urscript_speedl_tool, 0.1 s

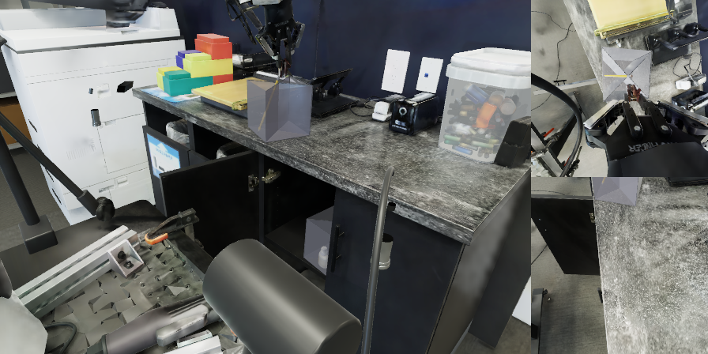R 50 176 1002, 13 96 23, 89 -22 41, 28. Camera 401, 0 48 88, 100 0 0

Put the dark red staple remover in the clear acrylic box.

speedl(in_tool([-0.005, 0.001, 0.001, -0.01, -0.02, -0.01]), a=5)
rq_move(255)
